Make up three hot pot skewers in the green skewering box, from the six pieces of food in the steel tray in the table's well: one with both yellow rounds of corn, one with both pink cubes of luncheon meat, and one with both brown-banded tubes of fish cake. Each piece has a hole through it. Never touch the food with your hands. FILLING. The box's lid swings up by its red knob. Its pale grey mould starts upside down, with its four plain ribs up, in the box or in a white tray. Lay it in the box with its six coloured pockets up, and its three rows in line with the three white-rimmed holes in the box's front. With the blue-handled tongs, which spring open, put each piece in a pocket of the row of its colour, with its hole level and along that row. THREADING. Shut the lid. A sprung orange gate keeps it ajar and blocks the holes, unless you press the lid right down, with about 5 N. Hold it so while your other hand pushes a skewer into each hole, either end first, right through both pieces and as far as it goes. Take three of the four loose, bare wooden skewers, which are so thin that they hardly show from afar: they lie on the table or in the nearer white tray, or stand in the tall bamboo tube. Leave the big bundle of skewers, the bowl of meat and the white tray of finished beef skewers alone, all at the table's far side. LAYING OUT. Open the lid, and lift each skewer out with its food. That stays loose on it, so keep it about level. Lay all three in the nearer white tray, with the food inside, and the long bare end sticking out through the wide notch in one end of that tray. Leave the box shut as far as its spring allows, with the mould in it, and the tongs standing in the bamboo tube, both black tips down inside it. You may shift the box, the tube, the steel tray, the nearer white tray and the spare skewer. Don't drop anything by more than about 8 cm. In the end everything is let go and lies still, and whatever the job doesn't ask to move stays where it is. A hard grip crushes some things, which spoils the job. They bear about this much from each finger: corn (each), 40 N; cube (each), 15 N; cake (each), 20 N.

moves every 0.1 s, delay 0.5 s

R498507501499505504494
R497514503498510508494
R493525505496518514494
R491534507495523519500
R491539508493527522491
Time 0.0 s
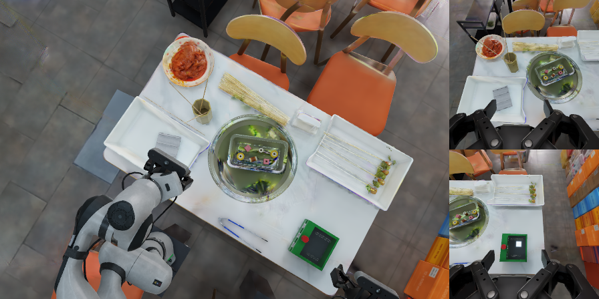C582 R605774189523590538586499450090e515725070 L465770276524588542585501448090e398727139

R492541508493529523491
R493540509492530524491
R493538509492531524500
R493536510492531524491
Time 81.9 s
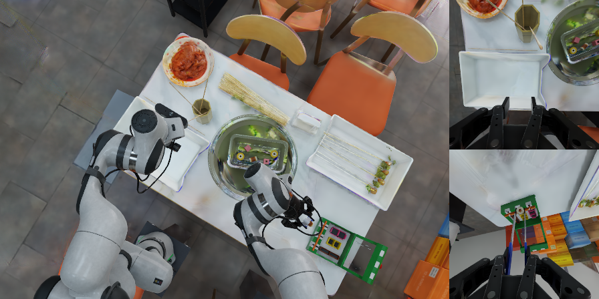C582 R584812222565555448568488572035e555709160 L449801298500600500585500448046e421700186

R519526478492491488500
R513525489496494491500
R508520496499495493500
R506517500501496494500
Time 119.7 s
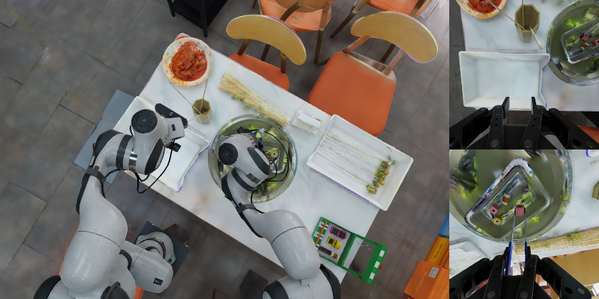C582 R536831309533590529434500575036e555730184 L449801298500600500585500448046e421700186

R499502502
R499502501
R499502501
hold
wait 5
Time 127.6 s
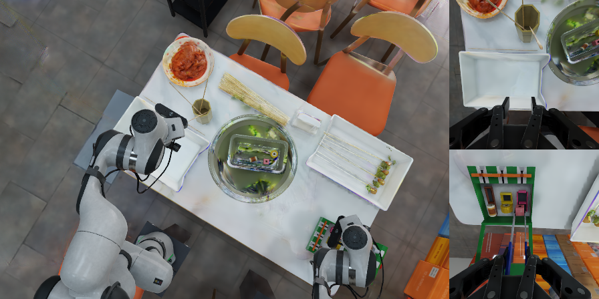C582 R635827202540590481544499590036e555700132 L449801298500600500585500448046e421700186

R503502503
R502502503
R501501502
hold
hold
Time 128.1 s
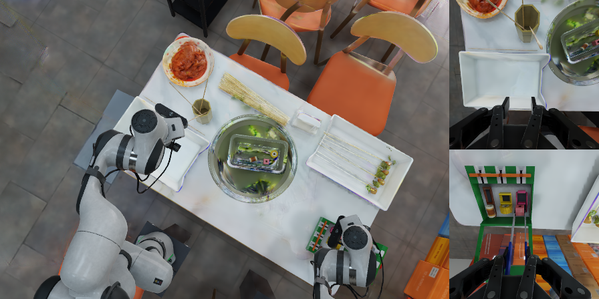C582 R635828202540590481545499590036e556700132 L449801298500600500585500448046e421700186

hold
R500500501500500501504
hold
hold
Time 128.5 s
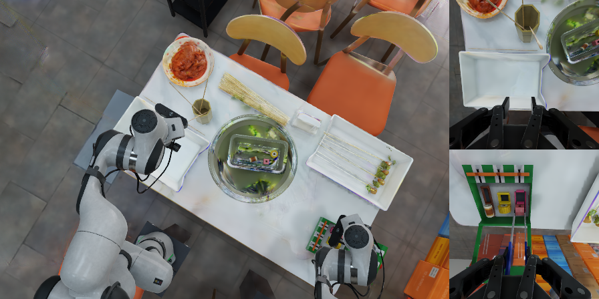C582 R636828203539590481545499589036e557700133 L449801298500600500585500448046e421700186

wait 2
R498498499
R498498499
R498498499
R498498499
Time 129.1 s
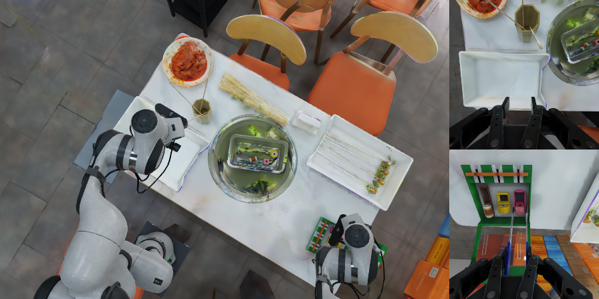C582 R637829203539590481545499589040e558700134 L449801298500600500585500448046e421700186

R498498499
R498498499
R498497499
R498497498
R499497498
R499497498
R499498498
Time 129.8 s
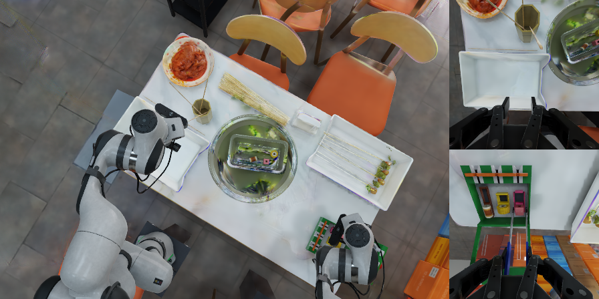C582 R637829204539590481545499589040e558701134 L449801298500600500585500448046e421700186

R499498498
R499499498
R498500498
R498501497
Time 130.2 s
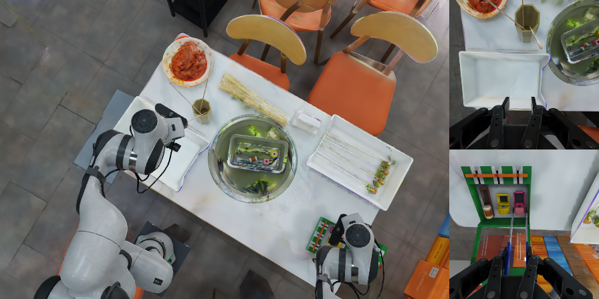C582 R636829204538590481545499589040e558700134 L449801298500600500585500448046e421700186

R498501498
R498501498
hold
hold
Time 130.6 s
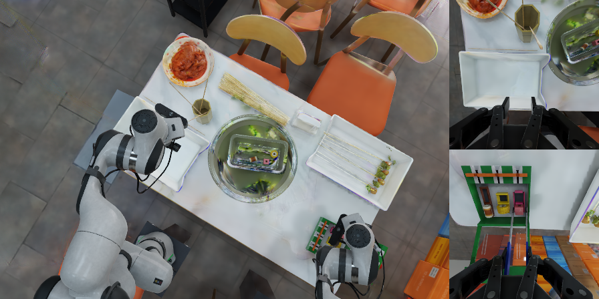C582 R637828204539590482545499589040e558700134 L449801298500600500585500448046e421700186

hold
hold
hold
R500491501
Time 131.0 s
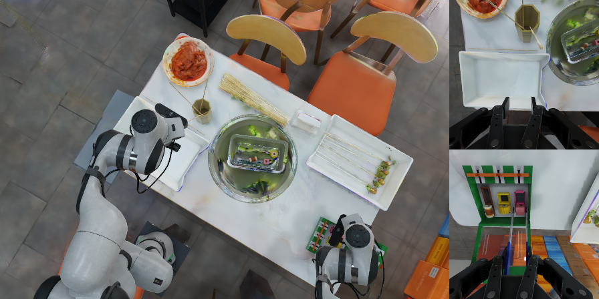C582 R636828203539590481545499589040e558700133 L449801298500600500585500448046e421700186

R500482501
R498468503500501500505
R498458506501501500505
R486458521502504501505
R476464534504507502500
R464476547505510504500
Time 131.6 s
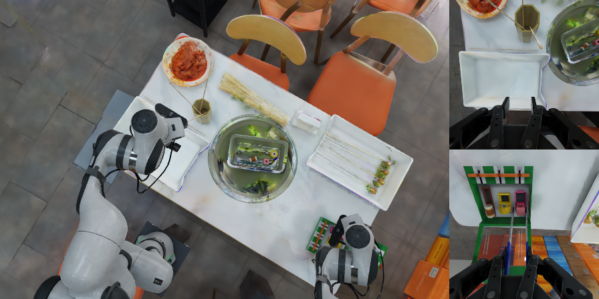C582 R636828203538590481545500589040e557700133 L449801298500600500585500448046e421700186

R458485556506512505500
R456496561506515506500
R457504564506516506500
R458514566506517507500
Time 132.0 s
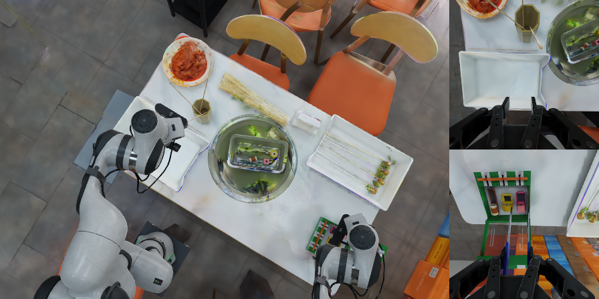C582 R633817205536591481548499588046e552699129 L449801298500600500585500448046e421700186

R459520567506517507500
R460523567506517508500
R459523568505517508500
R459522568505518508500
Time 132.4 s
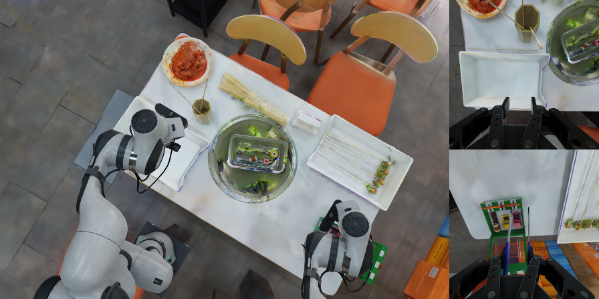C582 R618810218530594485556496583046e550699130 L449801298500600500585500448046e421700186

R458521568505518508500
R457523568506518508500
R457526567506518508500
R458532566506517507500
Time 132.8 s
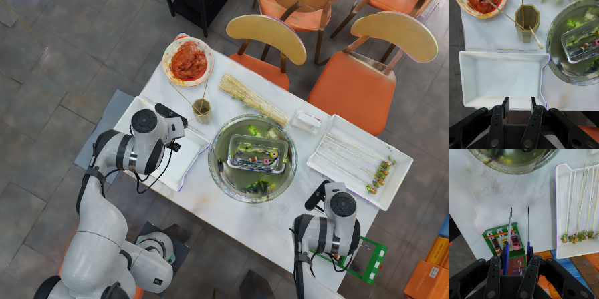C582 R601814237520597488568494573046e554701139 L449801298500600500585500448046e421700186

R459537567506517507500
R463542564506516507500
R465545561506515507500
R475547551505513506500
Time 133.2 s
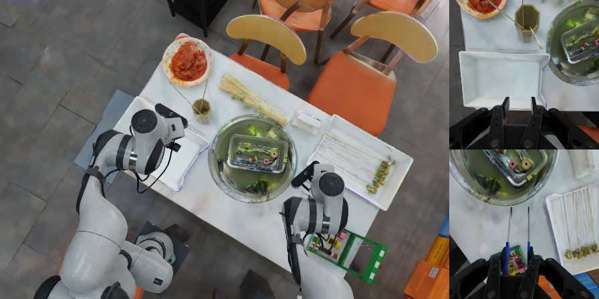C582 R588817252513599492577495564046e558704148 L449801298500600500585500448046e421700186

R482548541503511505500
R492545529502509504500
R499542522502507502500
R504537517501506501500
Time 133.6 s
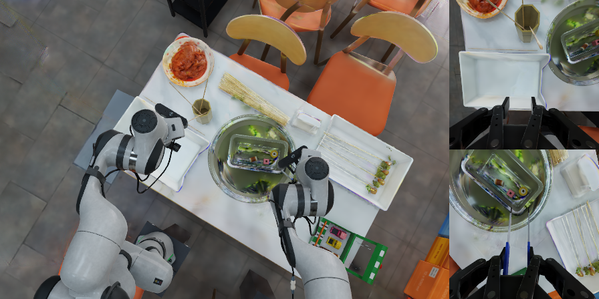C582 R573826268506600497585497552046e562711160 L449801298500600500585500448046e421700186

R506532514501505500500
R506524513501504499500
R506518512501504499500
R506513512501504498500
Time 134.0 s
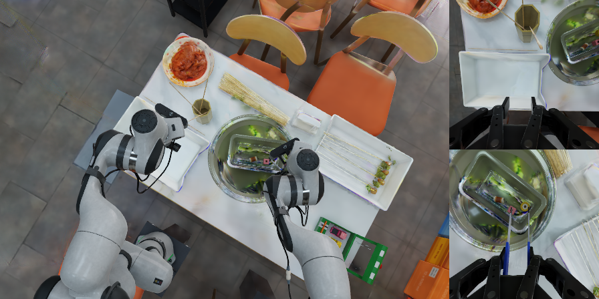C582 R567837275501600499588500547046e564716168 L449801298500600500585500448046e421700186

R507511512501504498500
R507511512501504498500
R507512511501504498500
R506512510501503498500
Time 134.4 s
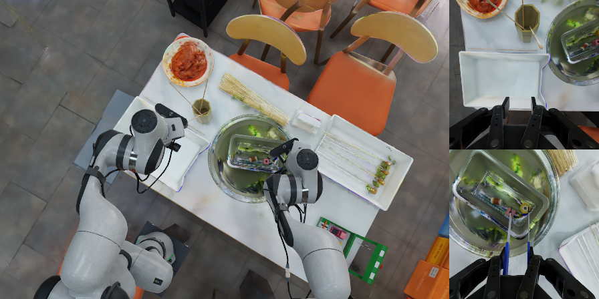C582 R567842276499600499589501546046e565719171 L449801298500600500585500448046e421700186

R504510507
R502506504
R501501502
R500497500
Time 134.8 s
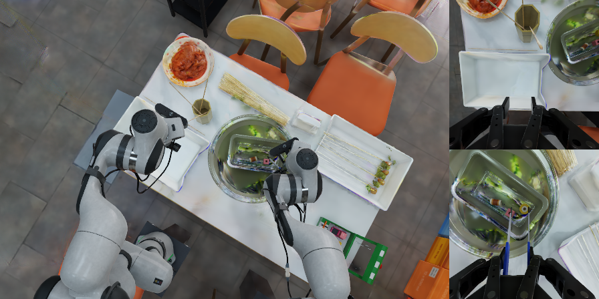C582 R567842277500600499589501545046e565719172 L449801298500600500585500448046e421700186

R500496499
R500496497
R500497496
R500497496
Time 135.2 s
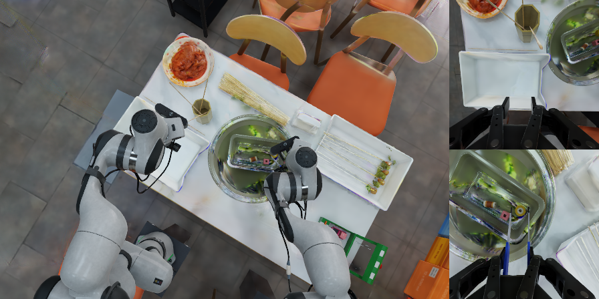C582 R568846279501600499590500543046e566722174 L449801298500600500585500448046e421700186

R500497496
R500498496
R500498496
R500499496
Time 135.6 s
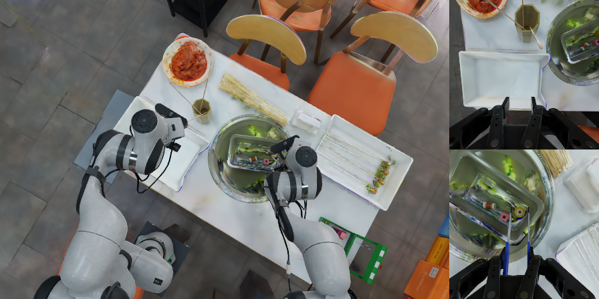C582 R568845280501600500590499543046e566722174 L449801298500600500585500448046e421700186

R500499496
R500500496
R500500497
R500500498
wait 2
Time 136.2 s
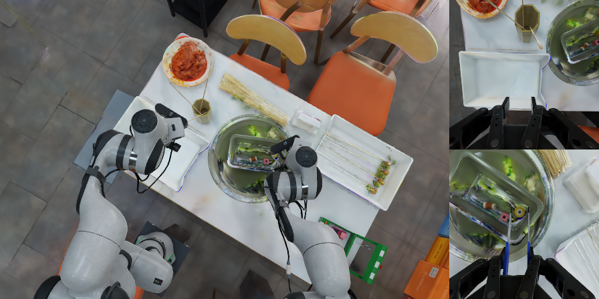C582 R568845280501600500590499543046e566722174 L449801298500600500585500448046e421700186

hold
hold
R497501499500505501500
R493502497500511501500
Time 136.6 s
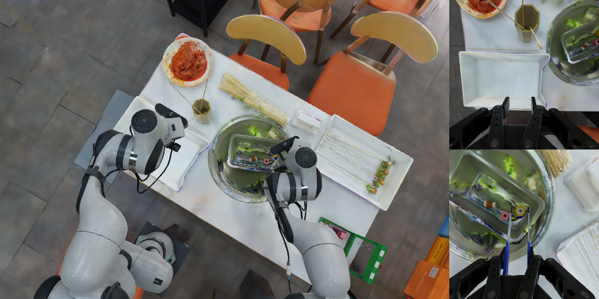C582 R568845279501600500590499543046e566721174 L449801298500600500585500448046e421700186

R487504496500517501500
R483505495500520501500
R484503496500515501500
R487505498500511502500
R490507500501508502500
R493509500501507502500
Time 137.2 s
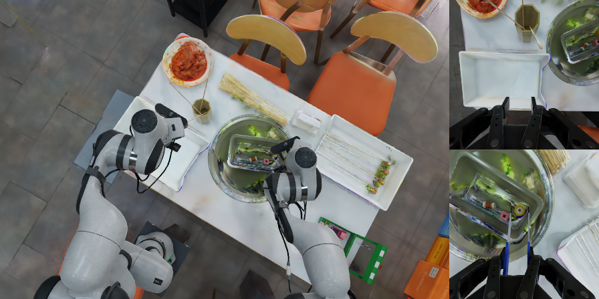C582 R568845278501600499593499538046e566721174 L449801298500600500585500448046e421700186

R493509501501506503500
R493510503502504503500
R494511504502502503500
R494512505502502503500
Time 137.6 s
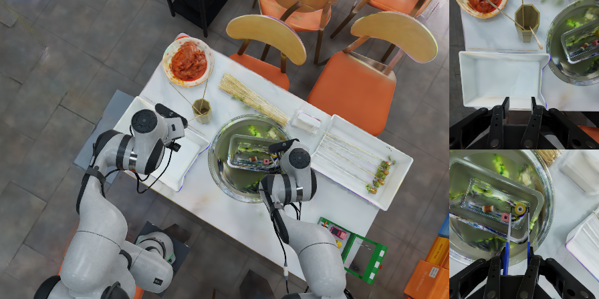C582 R565846277502600498597498524046e564721174 L449801298500600500585500448046e421700186

R494512505501501503500
R494511506501501503500
R493509507502501503500
R494509508502501503500
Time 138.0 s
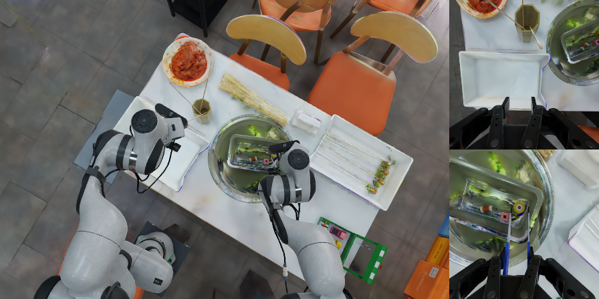C582 R564848275503600498598498519046e564721174 L449801298500600500585500448046e421700186

R494508508502501503500
R494508507501501503500
R494507506
R496505505
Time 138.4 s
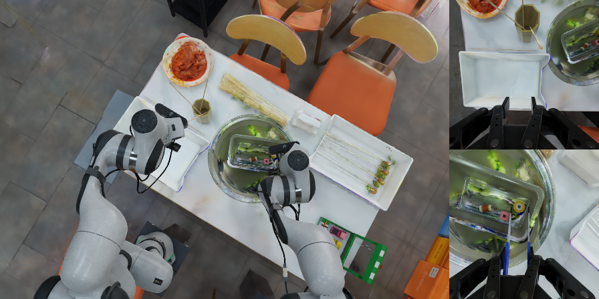C582 R564849275503600497598498519046e564721174 L449801298500600500585500448046e421700186

R498502505
R500500505
R501498504
R501498502
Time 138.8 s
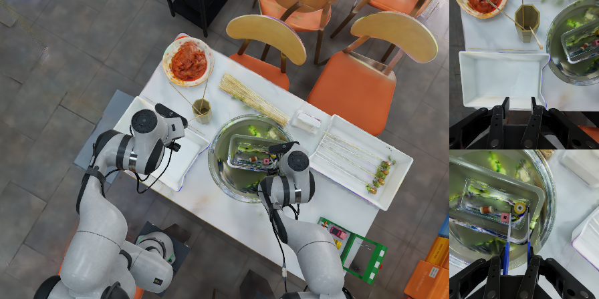C582 R564850275501600498598499518046e564721175 L449801298500600500585500448046e421700186

hold
hold
R500500498
R500500498
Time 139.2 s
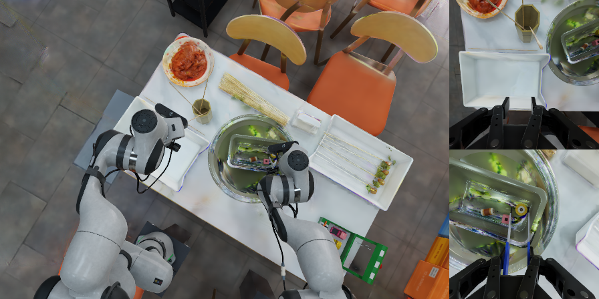C582 R563852276500600499598500518046e564722176 L449801298500600500585500448046e421700186

R500500498
hold
hold
hold
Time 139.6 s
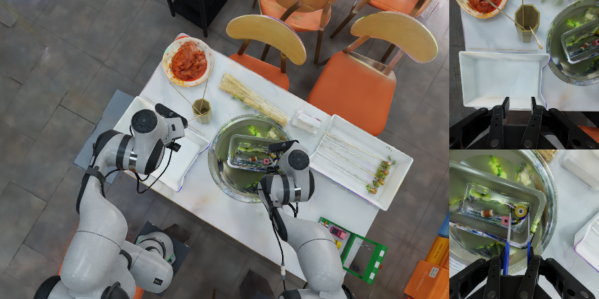C582 R563851277500600499598500518045e564722176 L449801298500600500585500448046e421700186

hold
R500500500500500500493
R500500500500500500493
R500500500500500500494
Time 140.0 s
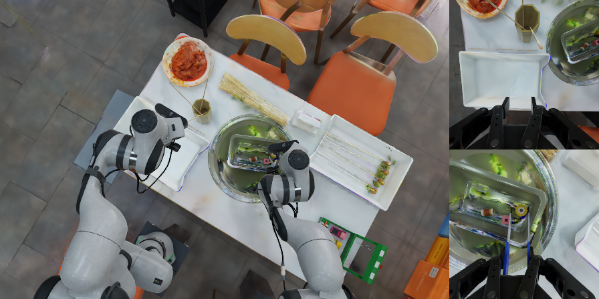C582 R563851277500600498598500518045e564722176 L449801298500600500585500448046e421700186

hold
hold
hold
hold
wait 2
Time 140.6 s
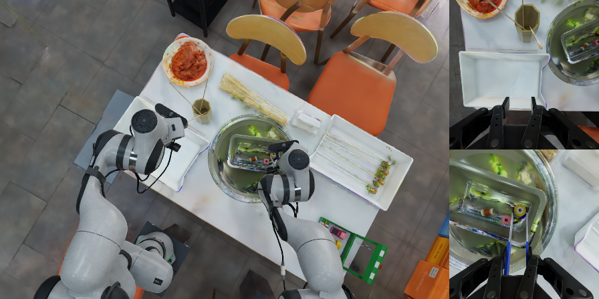C582 R563851277500600498598500518040e564722176 L449801298500600500585500448046e421700186

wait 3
R500492500
R500485500
R500473500
R500462499
R500458497
R499459496
R499470495
R500482495
R500491495
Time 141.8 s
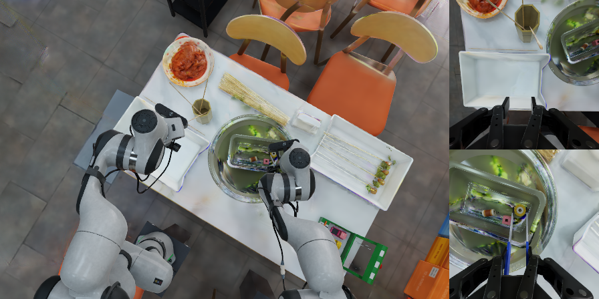C582 R563849278500600498598501518040e564722175 L449801298500600500585500448046e421700186

R500496495
R500497495
R500497495
R500497495
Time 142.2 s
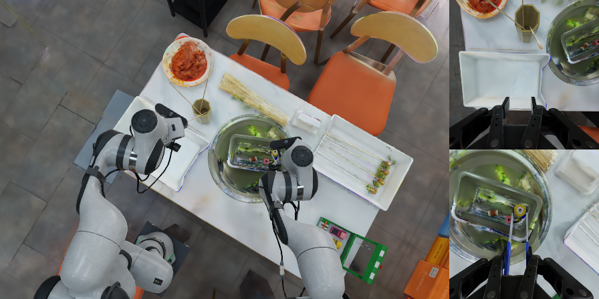C582 R563838278500600498598500518040e562719172 L449801298500600500585500448046e421700186

R500497495
R501497495
R501497496
R501498498
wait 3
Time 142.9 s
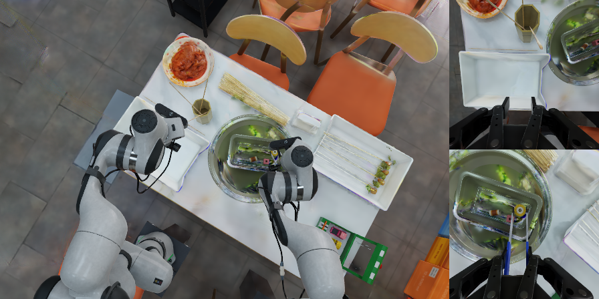C582 R562838278500600498598500519040e562718171 L449801298500600500585500448046e421700186

hold
R500501502
R500501502
R500501502
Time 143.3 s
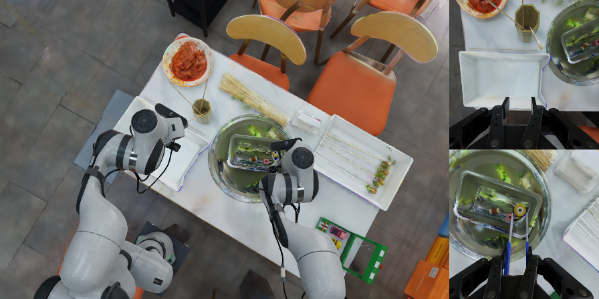C582 R563837276500600498598500519040e562717170 L449801298500600500585500448046e421700186

R500501502
R500501502
R500501502
R500501502
R500501502
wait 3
R502493497498499498500
R504485493496498497500
R508467486492496493500
R512451479488493490500
R516436472485490486500
R518428467483489484500
R521431461480487482500
R524438458477486480500
R527450456475485479500
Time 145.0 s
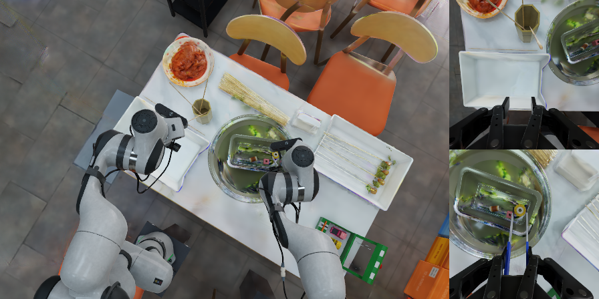C582 R564834274502600494598500520040e562716169 L449801298500600500585500448046e421700186

R528460457475485479500
R529470457474484479500
R529475457474484479500
R529480457473484478500
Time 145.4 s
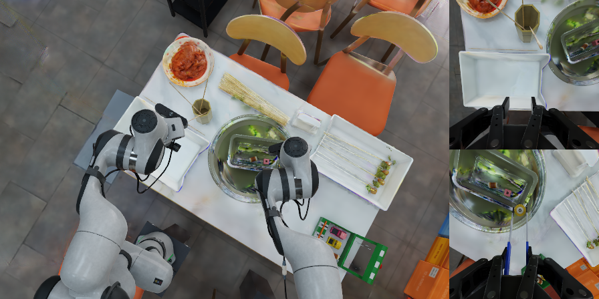C582 R568815264517596477595491531040e558713166 L449801298500600500585500448046e421700186

R529484456473484478500
R529489455473484478500
R529492454472484477500
R530500453472484477500
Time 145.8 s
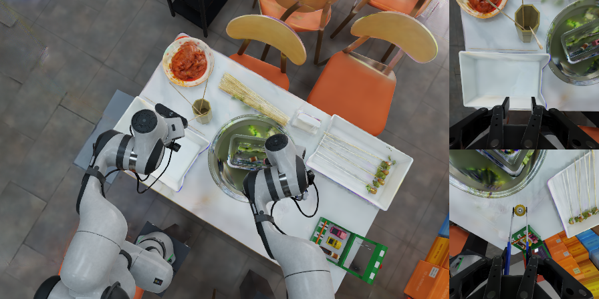C582 R574804250539582458586483548040e554713165 L449801298500600500585500448046e421700186

R529506454473484477500
R528521456474484478500
R527531457474484479500
R525540462476485481500
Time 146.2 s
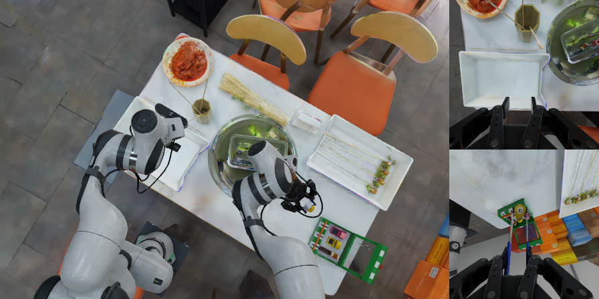C582 R582800235563556446572483567040e551713167 L449801298500600500585500448046e421700186

R522544467479487481500
R518541477485489484500
R514537485490491486500
R510529495494494489500
